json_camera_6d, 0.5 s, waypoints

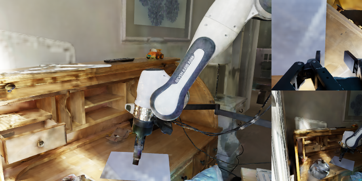R 3 257 815, -16 96 25, -11 23 -97, 42. Camera 531, 0 -98 -22
{"arm": {"position": [0.003, 0.257, 0.815], "rotation": [0.981, 0.185, -0.065, -0.108, 0.232, -0.967], "gripper": 0.042}}

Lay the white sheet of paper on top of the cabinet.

{"arm": {"position": [-0.001, 0.342, 0.845], "rotation": [0.980, 0.191, -0.060, -0.103, 0.228, -0.968], "gripper": 0.042}}
